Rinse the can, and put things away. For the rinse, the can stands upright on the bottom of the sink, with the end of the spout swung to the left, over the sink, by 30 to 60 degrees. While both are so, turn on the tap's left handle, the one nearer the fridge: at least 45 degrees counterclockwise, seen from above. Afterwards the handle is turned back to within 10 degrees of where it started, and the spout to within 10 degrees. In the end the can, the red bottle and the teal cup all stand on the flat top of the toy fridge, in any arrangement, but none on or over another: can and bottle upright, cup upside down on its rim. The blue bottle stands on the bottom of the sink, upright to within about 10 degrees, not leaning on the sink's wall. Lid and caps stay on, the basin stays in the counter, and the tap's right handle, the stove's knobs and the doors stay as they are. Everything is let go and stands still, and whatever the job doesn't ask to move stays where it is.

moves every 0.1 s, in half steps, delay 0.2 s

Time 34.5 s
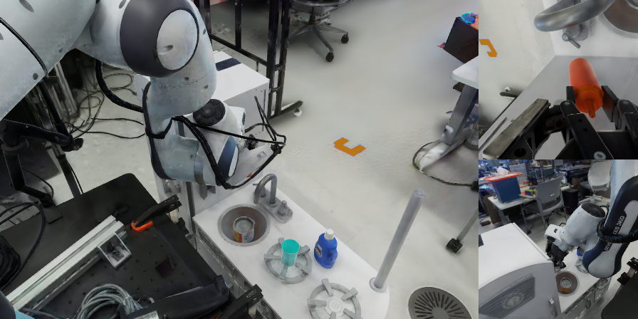C542 R502682450521585549420544458033e461546363

R518516516506506496490
R514506512
R510504508
R510504502
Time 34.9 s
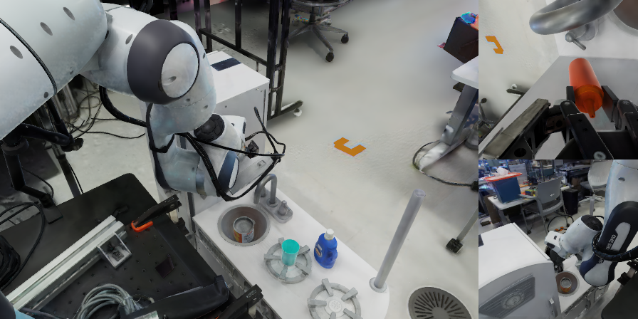C542 R503688453523582553421547461033e461555364

R510506498
R506508498
R504506498
hold
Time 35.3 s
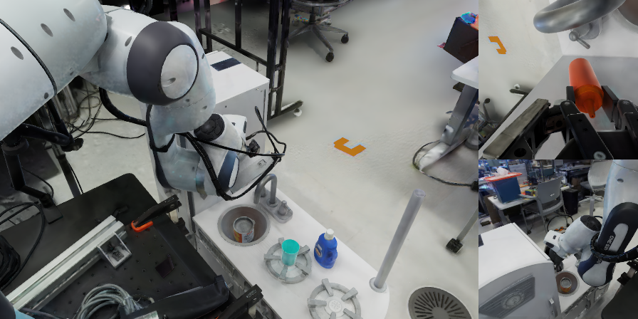C542 R504687454524581553420547463033e460556364

hold
hold
hold
hold
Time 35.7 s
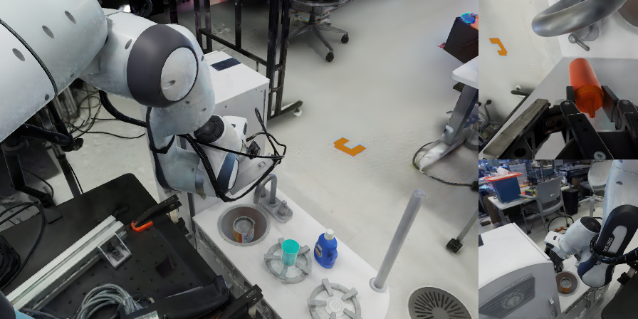C542 R505688454524581553420548464033e460557365

hold
hold
R500504502498496498490
R502510504498494498490
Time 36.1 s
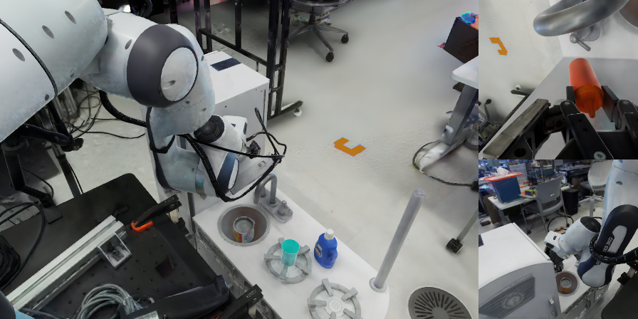C542 R505688454524581553420548463033e460557365

R508524510496486494490
R512538514496480490490
R516548516494476490490
R520552514494476490490
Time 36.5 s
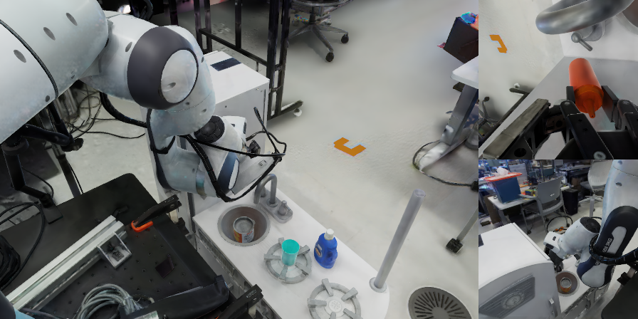C542 R505689455524581554423550460033e460558364

R520544512496482492490
R518534512496486494490
R508524506494496500490
R500518502492502504490
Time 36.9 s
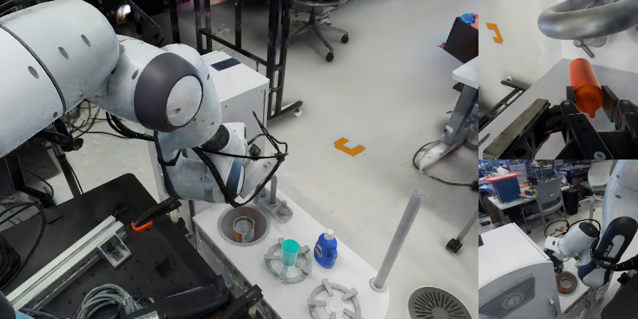C542 R507695456523580555431553452033e462565363

R492514492486512510490
R488514484482520514490
R489512478480526518490
R491506474478528517490
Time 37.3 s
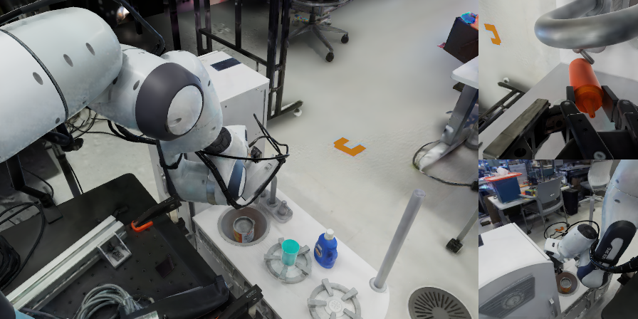C542 R507697456524581554431553450033e462568362

R497500472480524516490
R499496470482520514490
R499496470486516510490
R499496472488512508490
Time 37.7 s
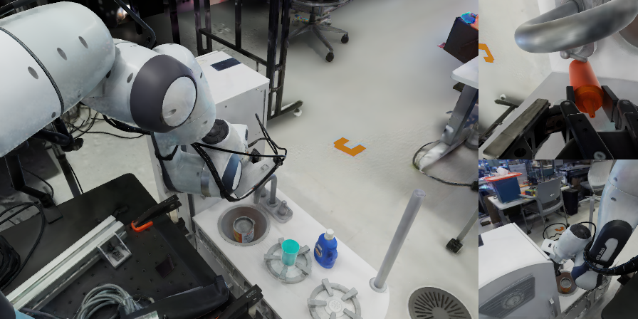C542 R506700455524586545423545455033e459566364

R495496474490508506490
R495496478490506506490
R495494478490506506490
R494494480490506506490
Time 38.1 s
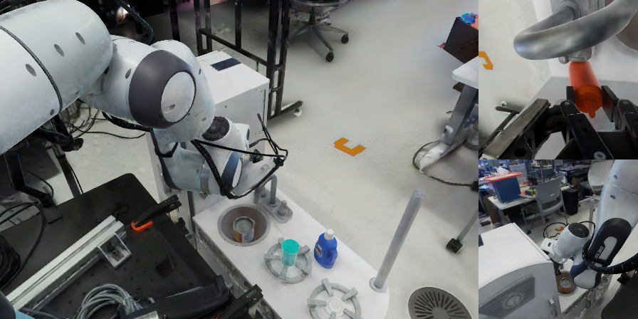C542 R507700454524587543421543457033e459565365

R494492484492504504490
R496492488494502502490
R496496492
R496500496
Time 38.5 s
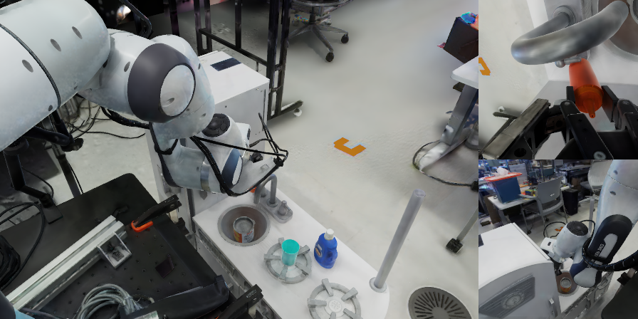C542 R507699453523589540419540458033e458563365

R498502498
hold
R502502504
R502502504
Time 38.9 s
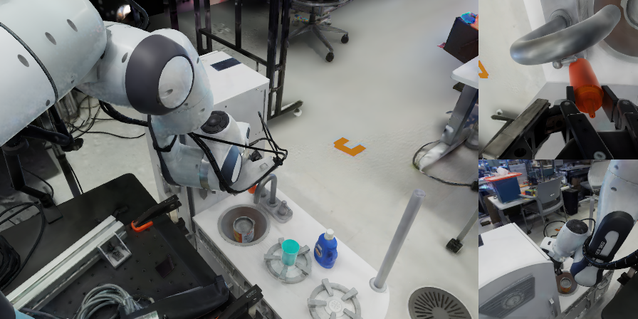C542 R506699451523590538418539457033e458561365

R502502506
R502502506
R502502506
R502502506
R502502506
R502502506
R502502504
R502502504
R500504502
R500504502
R500504500
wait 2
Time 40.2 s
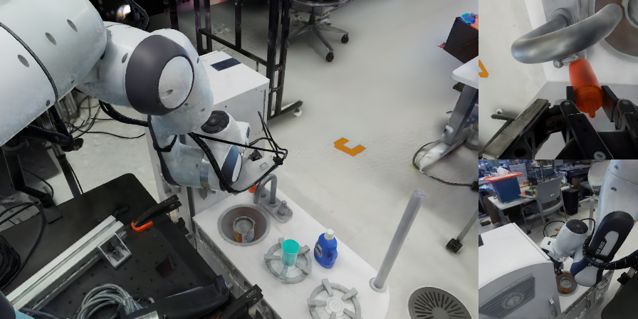C542 R506698452523589538419539457033e458561365

hold
hold
hold
hold
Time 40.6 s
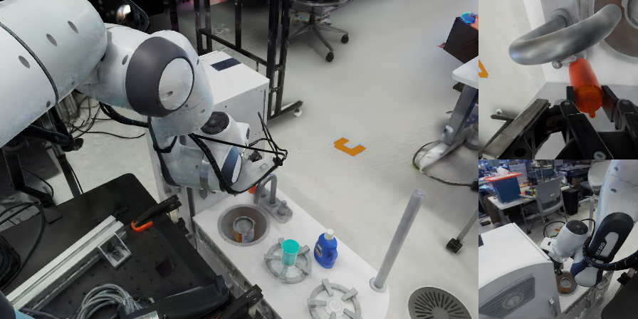C542 R506699452523589538419539457033e458561365

R496490498
R492480494
R482462488
R471446477
R469444473
R469446469
R481456468494506502490
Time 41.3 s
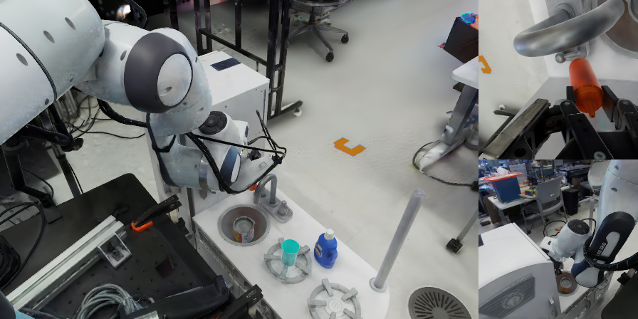C542 R505697452524588541420541457033e457560366

R491468466492510500490
R507476458488520494490
R517480454486528490490
R519480454484530488490
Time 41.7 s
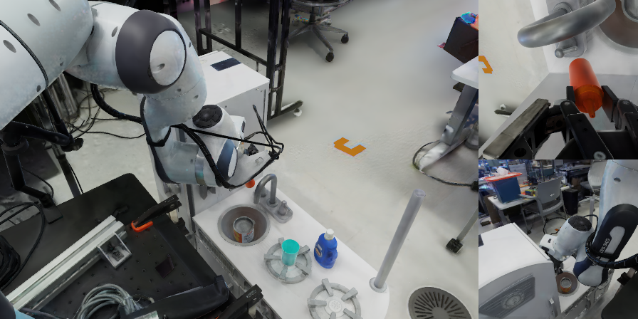C542 R503693451524588540419541458033e456555367

R517482458482532490490
R513486460484526494490
R511490464486522496490
R511504468490516498490
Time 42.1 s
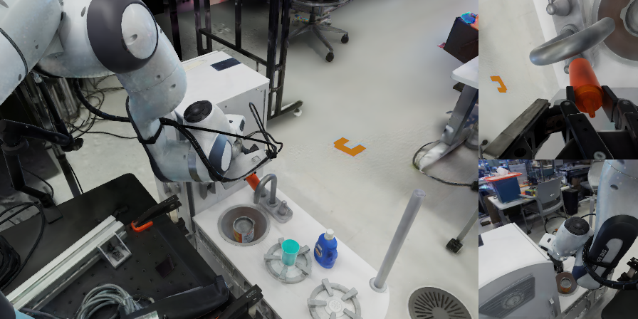C542 R507691448535588532418545466033e445553372

R515518470492512500490
R517532476494508502490
R518544482494508502490
R520544490496506502490
